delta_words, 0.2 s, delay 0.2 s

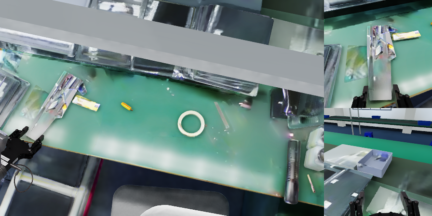R 401 799 339, -18 22 96, 98 0 18, 70. L -380 1070 231, 40 53 74, 88 1 -48, 47. Camera 1089, 0 96 28, 100 0 0

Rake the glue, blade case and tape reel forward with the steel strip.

L left 8 down 2 away 8 tipaway 0 close 44
